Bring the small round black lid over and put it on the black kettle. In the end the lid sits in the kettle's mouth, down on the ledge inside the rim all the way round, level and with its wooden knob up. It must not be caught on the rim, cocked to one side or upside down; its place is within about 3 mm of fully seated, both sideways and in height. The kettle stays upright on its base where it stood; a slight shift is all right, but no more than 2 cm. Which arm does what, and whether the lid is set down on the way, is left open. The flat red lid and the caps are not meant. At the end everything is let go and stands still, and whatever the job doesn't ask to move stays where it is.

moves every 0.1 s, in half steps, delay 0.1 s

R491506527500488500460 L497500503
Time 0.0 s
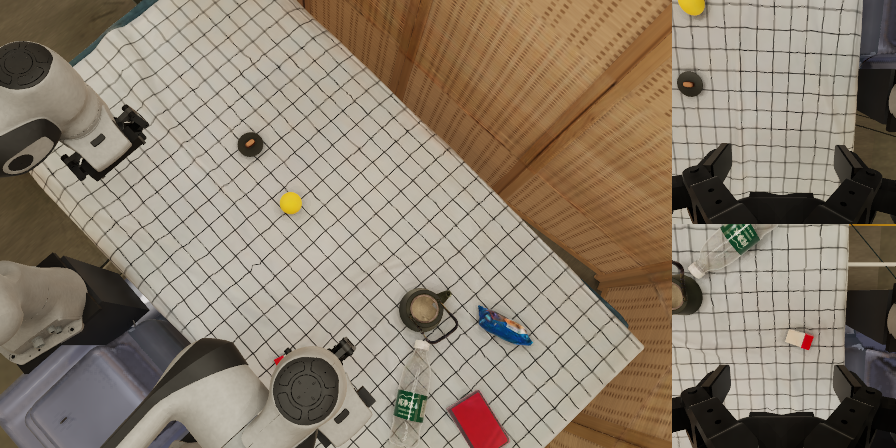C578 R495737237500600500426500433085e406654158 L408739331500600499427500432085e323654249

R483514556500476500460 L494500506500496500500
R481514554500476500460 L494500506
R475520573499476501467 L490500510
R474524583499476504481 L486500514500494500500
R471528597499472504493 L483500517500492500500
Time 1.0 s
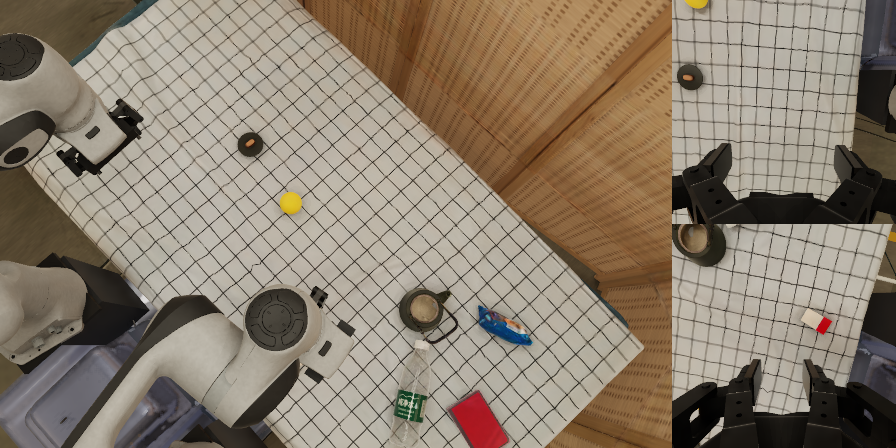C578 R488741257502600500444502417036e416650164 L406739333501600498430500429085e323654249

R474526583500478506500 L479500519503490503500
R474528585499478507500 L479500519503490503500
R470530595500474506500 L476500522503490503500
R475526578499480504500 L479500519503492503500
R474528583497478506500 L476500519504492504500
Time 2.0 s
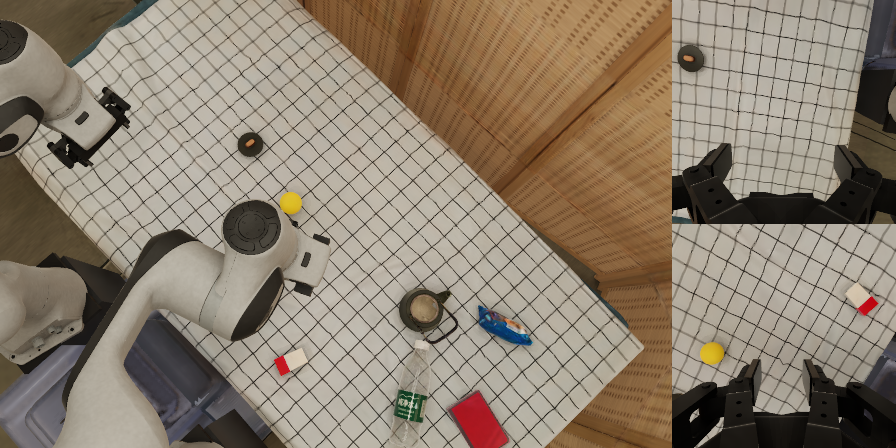C578 R479748285502600500468501405036e429646182 L401739338502600498436500423085e324654248

R472534593499474504500 L472500520504490504500
R478528575497480503500 L476500519504492504500
R478532581497478503500 L475500518504492504500
R479534585499476501500 L475500518503490503500
R478536592497472500500 L472500520503490503500
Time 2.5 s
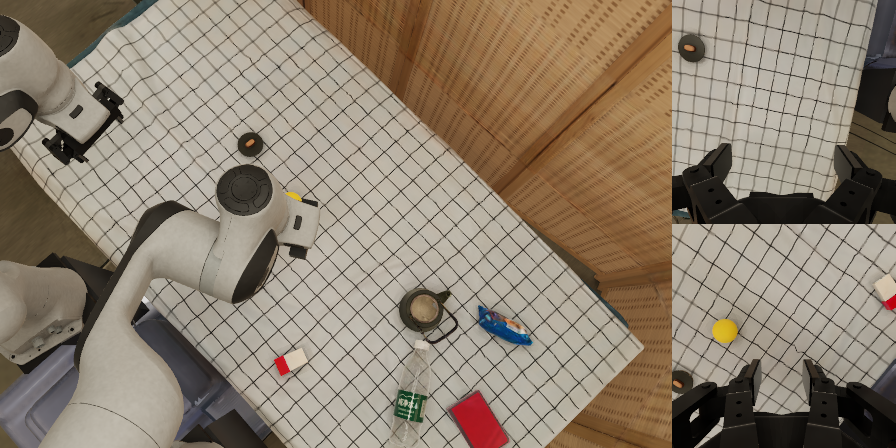C578 R474752298500600501480501402036e434646192 L398739340502600498439500421085e324654248

R485532574497478500500 L475500518503492503500
R483534578496476499500 L475500518504492504500
R485536582497474497500 L475498518504492504500
R481538592497472497500 L472498518504490504500
R483534575497478497500 L475498515503492503500
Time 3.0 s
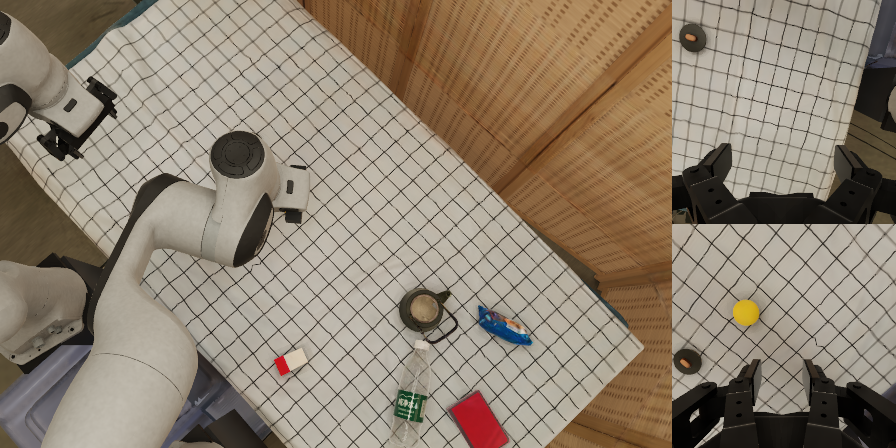C578 R470756311499600501494501400036e440649203 L395739342502600498442500418085e325654247

R483538578497478497500 L473500516503490503500
R483540581497476497500 L472500518503490503500
R481544592499472499500 L469500518503490506500
R483536575499476499500 L475500515503492506500
R483542578499476499500 L473500513503492506500
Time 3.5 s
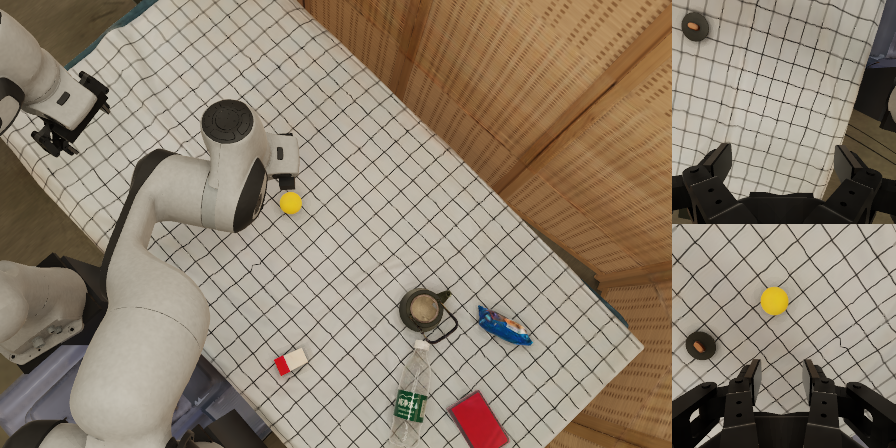C578 R466761324499600500507501400036e444653215 L392739344502600498446500416085e325654247

R483544581497474497500 L472500515502490504500
R481548590498472496500 L468500516503490503500
R485540574497478497500 L472498515503492503500
R483546575497478497500 L472498515502492504500
R483550578497476497500 L473498513502492504500
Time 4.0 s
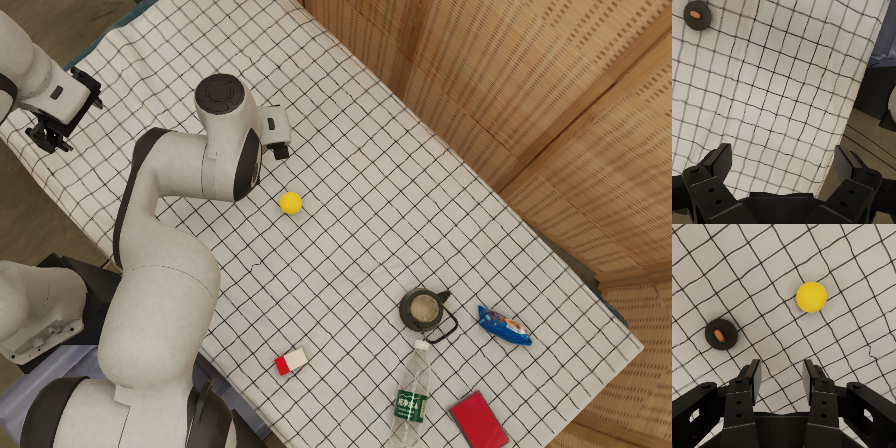C578 R461767337499600501520501402036e448660226 L389739346502600498450500414085e326654246

R481554584497472497500 L471498513503490506500
R485544568496478499500 L472500512503492506500
R485552568496476499500 L471500511502490504500
R486558570496474499500 L469500512502490504500
R485562571497472497500 L466500512502490504500
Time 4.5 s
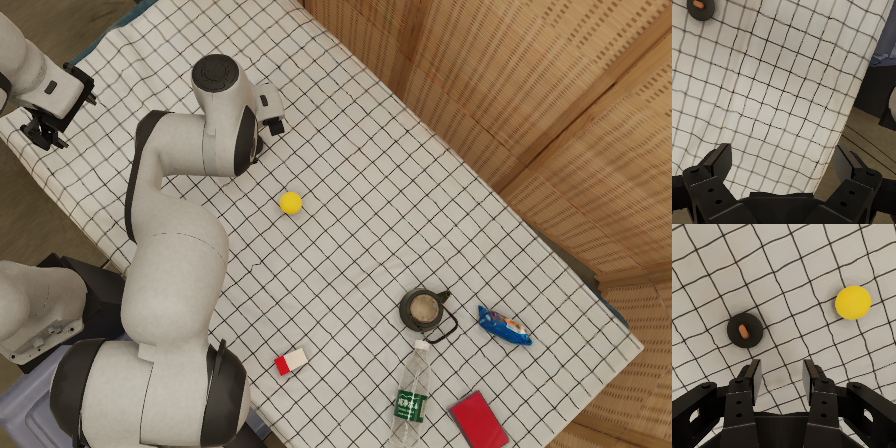C578 R458774349499600501533502406036e450669236 L387739347502600499453500412085e326654246

R485570568497470497500 L464500515502490504500
R486572561496470496500 L465500514502488504500
R488566553494470497500 L466498512502490504500
R494548538496478499500 L472498509503492506500
R498540528497478497500 L473498508503492506500
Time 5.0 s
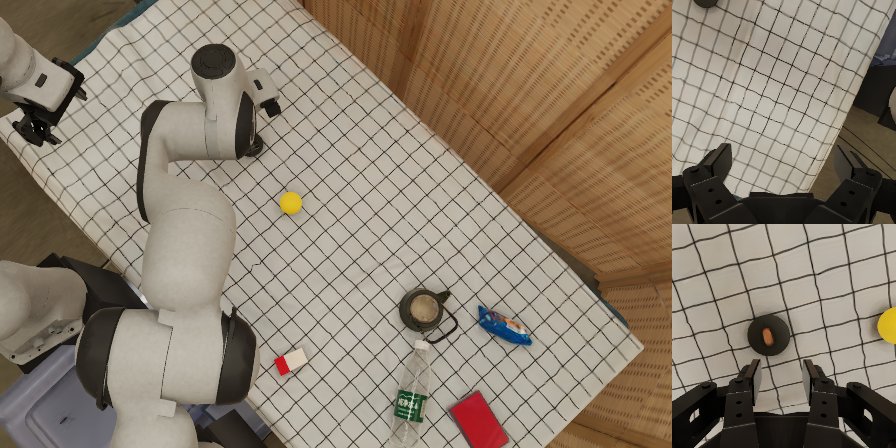C578 R454785359499600501548501413036e451679246 L383739349502600498458500409085e326654245

R502534521497478497500 L475498506502492504500
R502532516497478497500 L475498506502492504500
R499532513497480497500 L475498506502494504500
R499530513497484497500 L476498505502494504500
R499530510497486497500 L477498503502494504500
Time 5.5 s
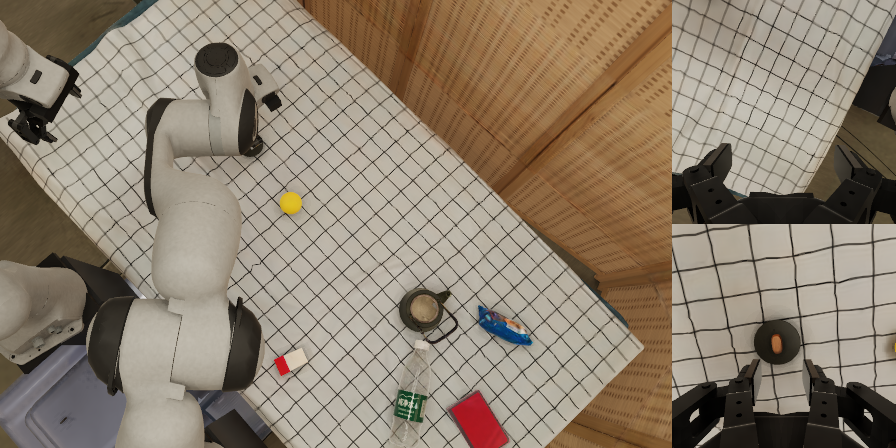C578 R454790362499600500558501418036e452684249 L381739350502600499461500408085e327654245

R499528510498488496500 L477498503502494504500
R500530508498488496500 L477498503502494504500
R500524508498490496500 L479498505502496504500
R499520510500492497500 L482498502503496506500
R500514511 L484498502503496506500
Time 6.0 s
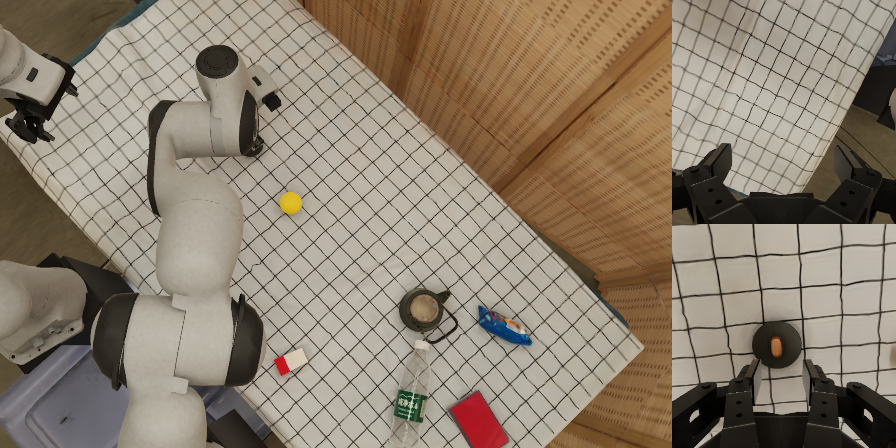C578 R454793362499600499562500421036e452686250 L379739351503600499462500407085e327654245

R500512511 L484498502502498504500
R500510511 L486498500
R500510508 L487498499
R499510507 L491498497
R500510506 L494498497
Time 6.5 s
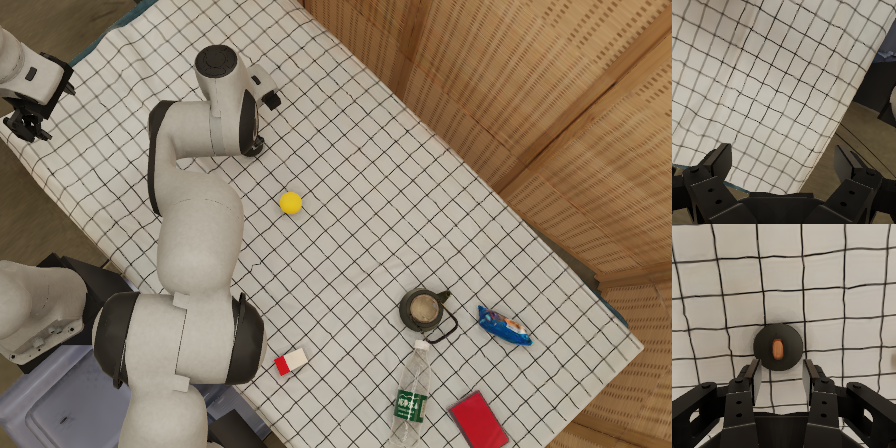C578 R454794363500600500563500422036e452687251 L378739351501600499463500407085e327654245

R500506503 L497498497
hold
hold
R500496500
R499496499
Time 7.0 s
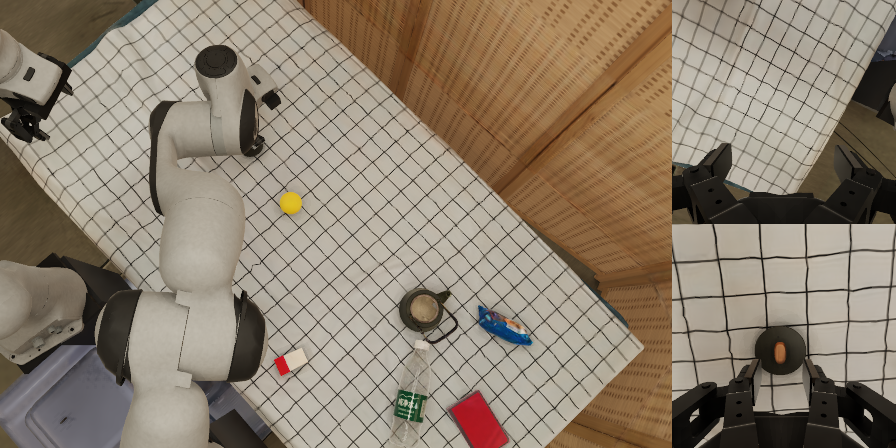C578 R454795363500600500564500423036e452689252 L377739351501600499463500407085e327654244

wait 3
R501498496
R501498496
R501498496
R500514497
R499528499
R499540499
R499548501
R500542503
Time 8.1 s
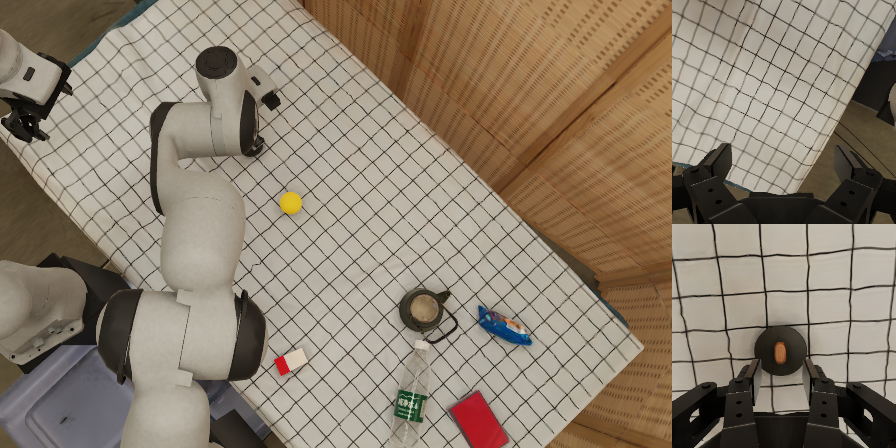C578 R454797363500600499564499423036e453689252 L377739351501600499463500407085e327654244

R502536504
R503530506
R503524506
R504524507
R504526507
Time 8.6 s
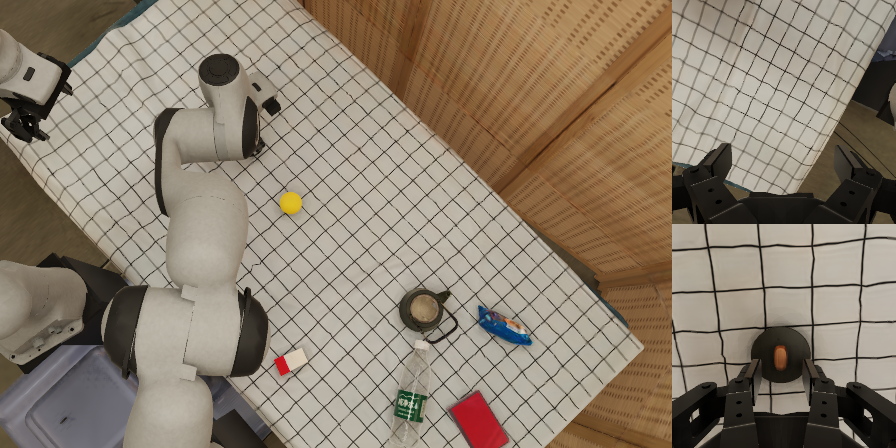C578 R453803363499600499564500423036e453692253 L377739351501600499463500407085e327654244

R504522507
R504520507
R504518507
R506514508
R506512508
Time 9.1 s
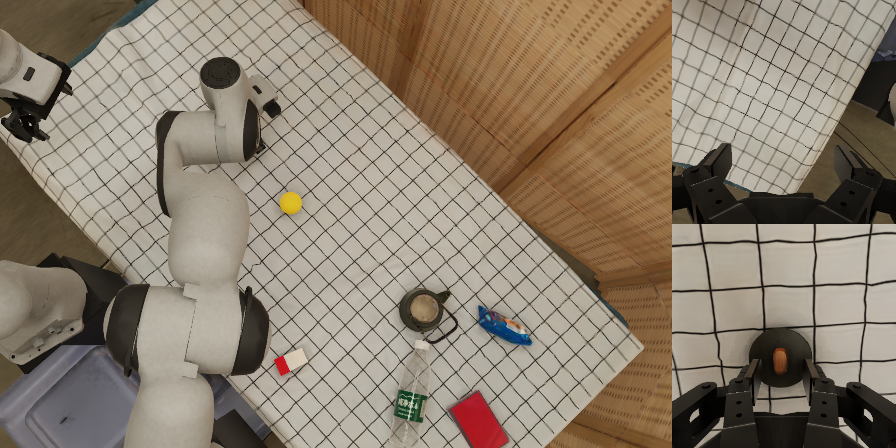C578 R453805363499600499565500424036e453693254 L377739351501600499463500407085e327654244

R506510508
R506508508
R506508508
R504508507
R503506506
R502504504
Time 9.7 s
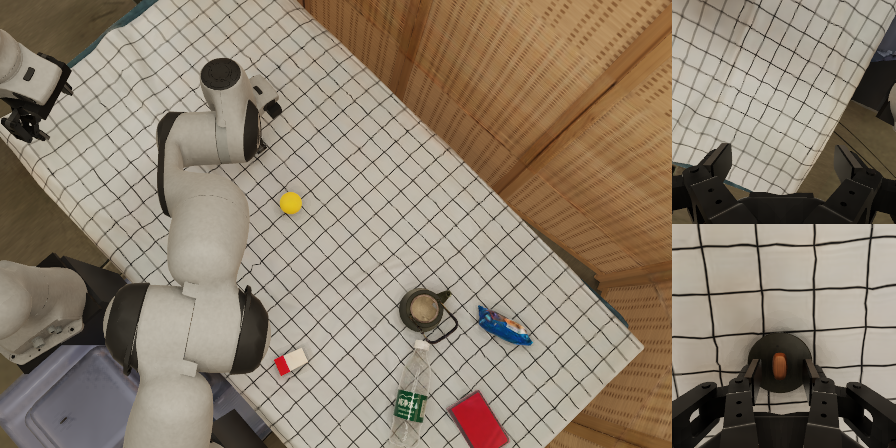C578 R454806363500600499564499424036e453694254 L377739351501600499463500407085e327654244

hold
hold
hold
hold
hold
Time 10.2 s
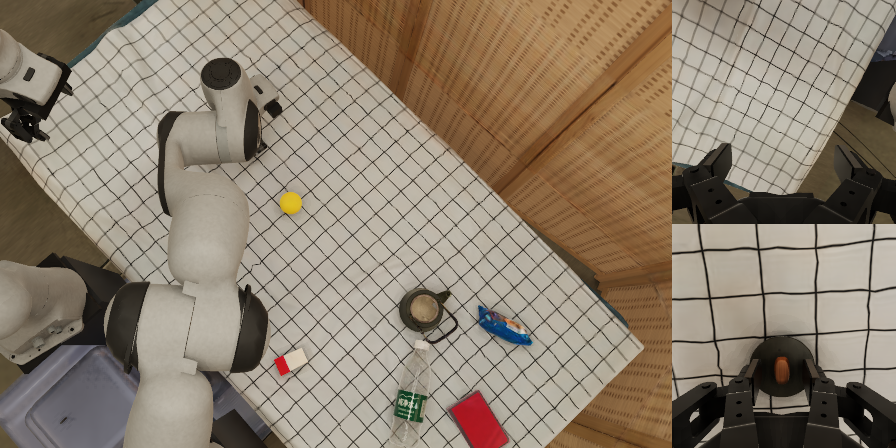C578 R454807364500600500564500423036e453695255 L377739351501600499463499407085e327654244

hold
R499498499500500500464
R499498499500500500464
R499498499500500500466
R499498499500500500480
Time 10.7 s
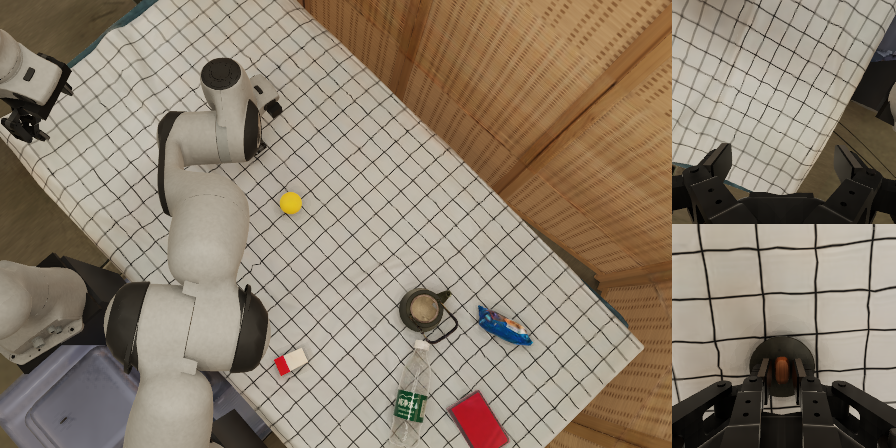C578 R454807364500600500564500423016e453694255 L377739351501600499463499407085e327654244

R500498497499500501487
R500498497499500501487
R500498497499500501487
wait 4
R501480496
R501462496
R512428484
R521396473
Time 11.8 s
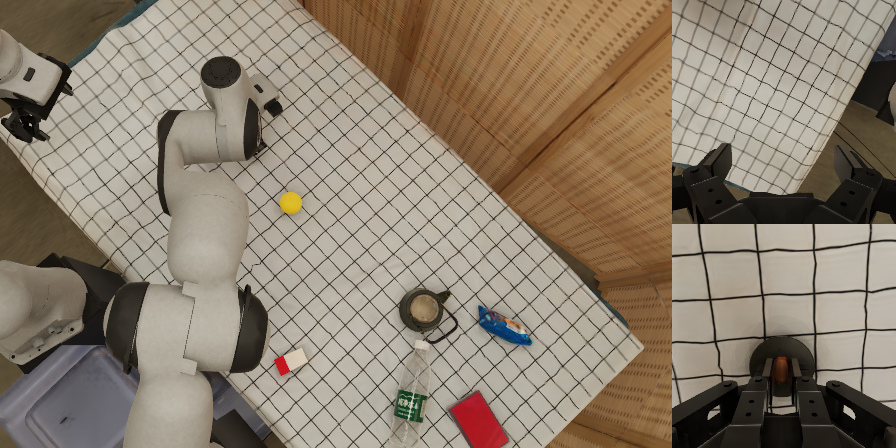C578 R454805364501600500563499423013e453693254 L377739351501600499463499407085e327654244

R544384445
R562384418
R568412399
R564440392497496506490
R556462395497496506490
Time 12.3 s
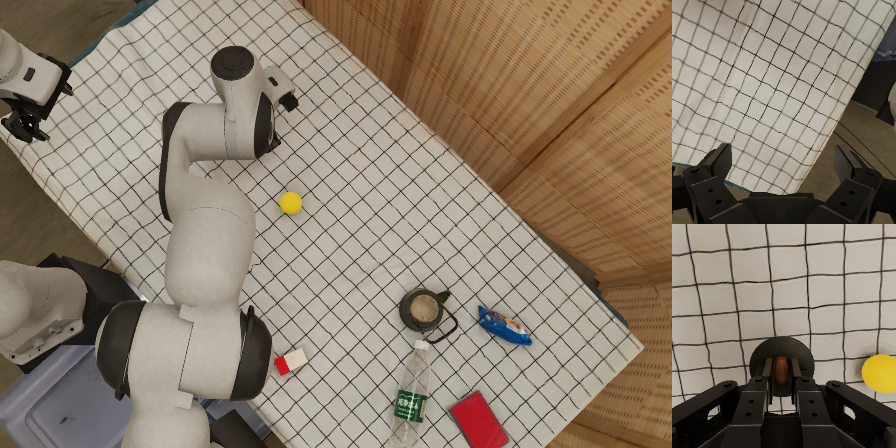C578 R466787357503600500562498422013e456681246 L377739351501600499463499407085e327654244

R529482420500496506490
R527490429502496507490
R528492430504496507490
R539490424504496507490
R533490437504498507490
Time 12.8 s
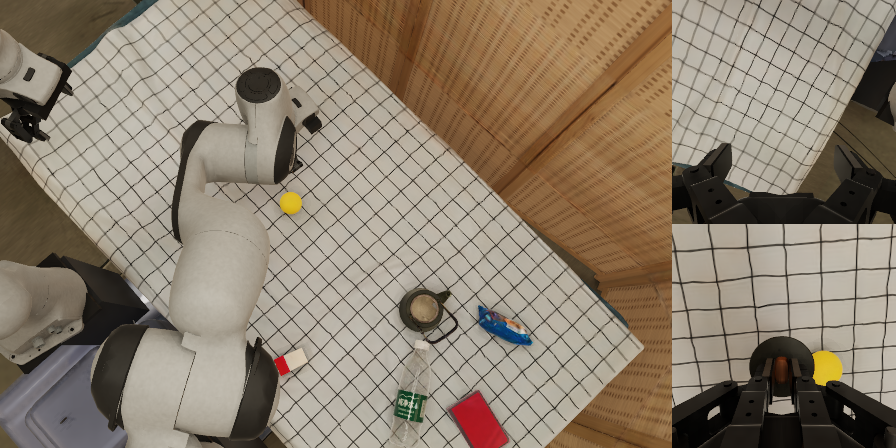C578 R477784344503600498563497422013e459672237 L377739351501600499463499407085e327654244

R537488433503498506490
R539490430503498506490
R545492424504496504490
R534492438506496506490
R538492434506498506490
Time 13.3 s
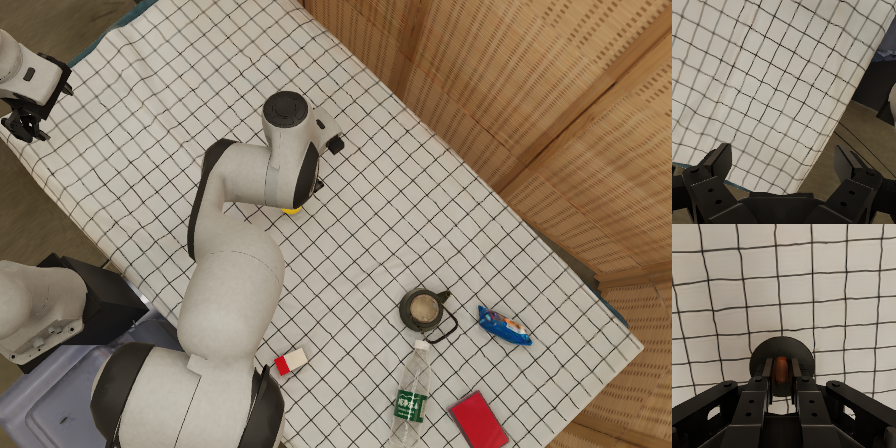C578 R487784334502600497563496422013e461668231 L377739351501600499463500407085e327654244

R539492433506498506490
R546492425504498504490
R535492437504498504490
R540492435504498504490
R542492433504498504490
